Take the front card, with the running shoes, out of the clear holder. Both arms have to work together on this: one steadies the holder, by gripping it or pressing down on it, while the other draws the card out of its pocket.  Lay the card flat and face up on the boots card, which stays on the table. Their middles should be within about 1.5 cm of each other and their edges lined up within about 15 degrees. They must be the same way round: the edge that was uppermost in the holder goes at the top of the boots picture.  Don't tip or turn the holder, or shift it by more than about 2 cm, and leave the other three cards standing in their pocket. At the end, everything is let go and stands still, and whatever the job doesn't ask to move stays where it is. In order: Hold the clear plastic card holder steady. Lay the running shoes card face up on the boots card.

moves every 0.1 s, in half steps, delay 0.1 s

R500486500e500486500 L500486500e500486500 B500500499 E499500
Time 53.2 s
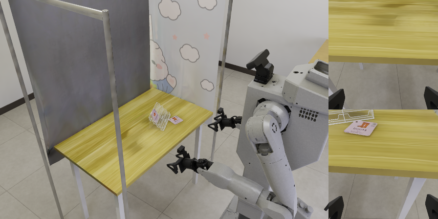C534 R583815673424538553557498582089e712802580 L514812576424534556559499581089e647802488 E500542

R501470502e503472501 L502476499e500472500
R501456502e504460502 L502464499e500460500
R503452501e503454501 L500460500e500454500
R501450502e503454501 L500460500e500454500
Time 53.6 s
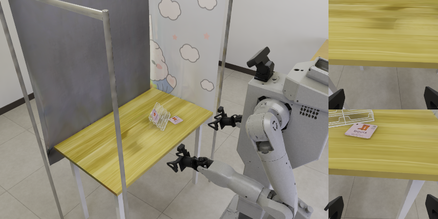C534 R583811673424538553557498582089e712798580 L514808576424534556559499581089e647799488 E500542

R500452500e503454501 L499458498e500454500
R500452500e503454501 L502456499e502454499
R501452502e503454501 L502456499e502454499
R503450501e503454501 L502458499e502454499
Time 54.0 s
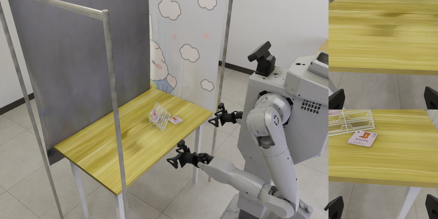C534 R583804673424538553557498582089e712791580 L514801576424534556559499581089e647792488 E500542

R502450499e503454501 L502460499e500454500
R500452500e503454501 L502460499e502454499
R501452502e501454502 L499458498e500454500
R501452502e501454502 L500456500e500454500
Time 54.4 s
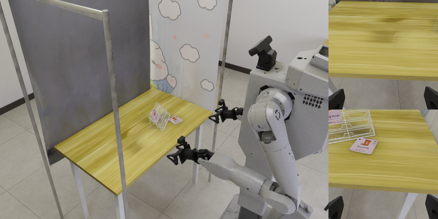C534 R583798673424538553557498582089e712785580 L514795576424534556559499581089e647786488 E500542

R500452500e503454501 L500454500e500454500
R501452502e502454503 L500454500e500454500
R501450502e504454502 L500454500e500454500
R500450500e503454501 L500456500e500454500
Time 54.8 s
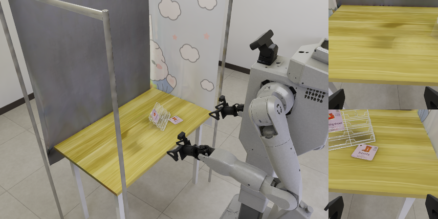C534 R583790673424538553557498582089e712777580 L514787576424534556559499581089e647778488 E500542

R503452501e503454501 L500456500e500454500
R503452501e503454501 L500454500e500454500
R501452502e503454501 L500454500e500454500
R500452500e501454502 L500456500e502454499
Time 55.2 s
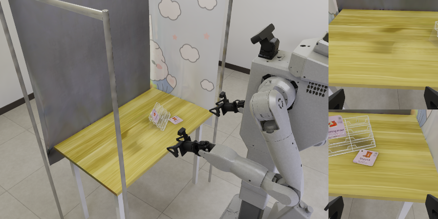C534 R583784673424538553557498582089e712771580 L514781576424534556559499581089e647772488 E500542

R500452500e501454502 L502454499e502454499
R501452502e503454501 L502454499e502454499
R503452501e503454501 L500456500e500454500
R502452499e503454501 L500456500e500454500
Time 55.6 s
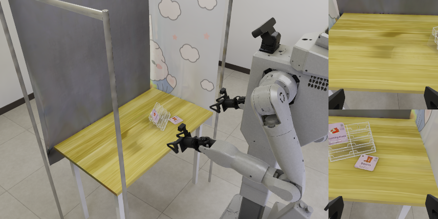C534 R583776673424538553557498582089e712763580 L514773576424534556559499581089e647764488 E500542

R500452500e501454502 L500454500e500454500
R501452502e501454502 L500454500e500454500
R501452502e501454502 L500456500e500454500
R501452502e503454501 L500456500e500454500
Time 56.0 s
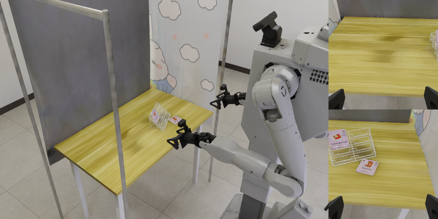C534 R583769673424538553557498582089e712756580 L514766576424534556559499581089e647757488 E500542

R501452502e503454501 L500456500e500454500
R503452501e503454501 L500454500e500454500
R502452499e503454501 L500454500e500454500
R500454500e501454502 L500454500e500454500
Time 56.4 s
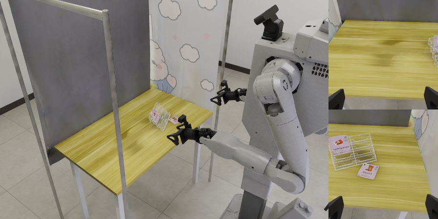C534 R583762673424538553557498582089e712749580 L514759576424534556559499581089e647750488 E500542

R500452500e501454502 L500454500e500454500
R500452500e500454500 L500454500e500454500
R500454500e500454500 L500456500e500454500
R500454500e500454500 L500456500e500454500
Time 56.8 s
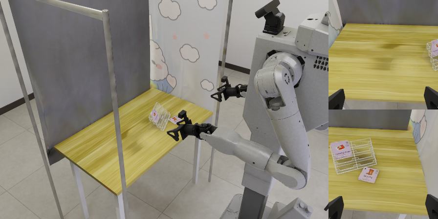C534 R583755673424538553557498582089e712742580 L514752576424534556559499581089e647743488 E500542

R500454500e500454500 L500454500e500454500
R500452500e500454500 L500454500e500454500
R500452500e503454501 L500454500e500454500
R502454499e503454501 L502454499e502454499
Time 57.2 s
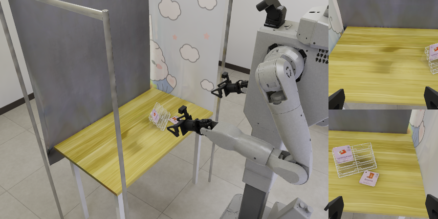C534 R583749673424538553557498582089e712736580 L514746576424534556559499581089e647737488 E500542

R502454499e502454499 L502454499e502454499
R500454500e500454500 L500456500e500454500
R500454500e500454500 L500456500e500454500
R500452500e500454500 L500454500e500454500
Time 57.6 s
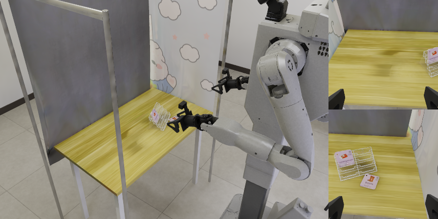C534 R583741673424538553557498582089e712728580 L514738576424534556559499581089e647729488 E500542

R500458500e500458500 L500458500e500460500
R500472500e501472502 L500472500e500472500
R500484500e501486502 L500486500e500486500
R503494501e502494499 L500494500e500494500
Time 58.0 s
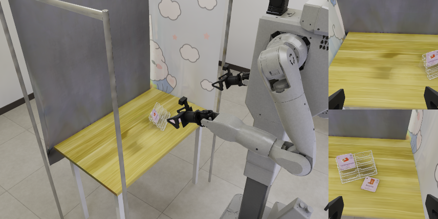C534 R583736673424538553557498582089e712723580 L514733576424534556559499581089e647724488 E500542

R500496500e500496500 Le500496500
R500496500e500496500 Le500496500
R500496500
hold
L500496500
R500496500
hold
R500496500
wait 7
E500579
E500579
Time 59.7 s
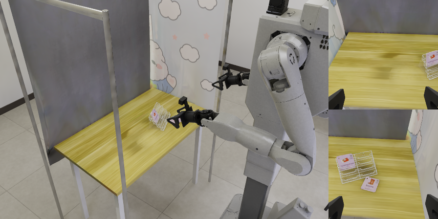C534 R583735673424538553557498582089e712723580 L514733576424534556559499581089e647723488 E500544

E500535
hold
hold
R477514494499490496460
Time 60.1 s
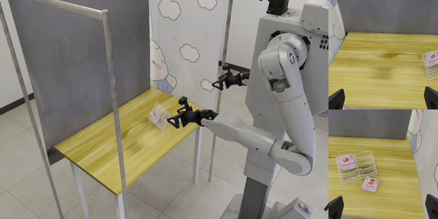C534 R583735673424538553557498582089e711723580 L514733576424534556559499581089e647723488 E500558

R453534489499480491460
R443540491500476490460
R443538498502478489460
R443540495499478488463
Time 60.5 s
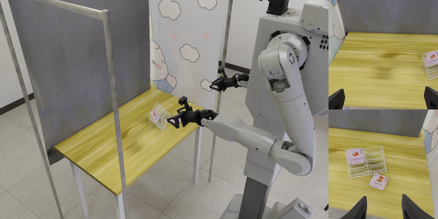C534 R575742670420542543546496589030e709725588 L514733576424534556559499581089e647723488 E500558

R442538494500478490480
R443536495500478490500
R443540495502476489500
R444536497502478489500
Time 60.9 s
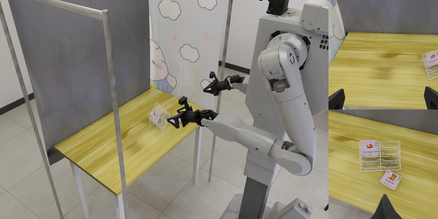C534 R563750667417548529530495595000e704728600 L514733576424534556559499581089e647723488 E500558

R444536500500478490500
R443536498500478490500
R443538498500478490500
R444536500502478489500
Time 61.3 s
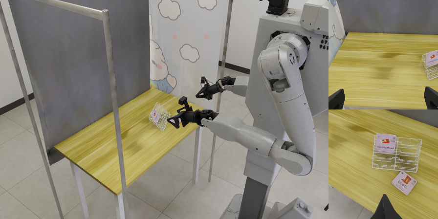C534 R552759664417554515514494599000e697730613 L514733576424534556559499581089e647723488 E500558

R442538501502478489500
R445534502500480490500
R443534503500480490500
R441536499500478490500
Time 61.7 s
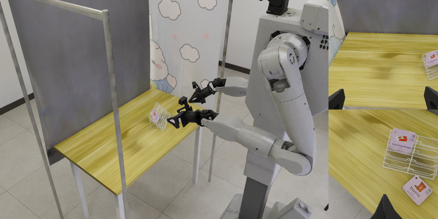C534 R541768662420560501498495600000e686730624 L514733576424534556559499581089e647723488 E500558

R442534501500478490500
R442532504502478492500
R441532502502478492500
R445530504502482492500
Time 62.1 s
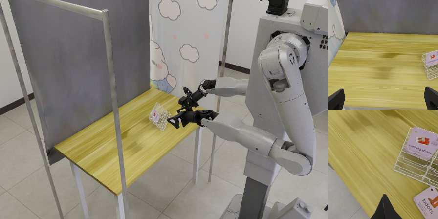C534 R530777659426566487480497598000e674729634 L514733576424534556559499581089e647723488 E500558

R461514507502490496500
R469510504502490496500
R471512496499488496500
R474520494499490496500
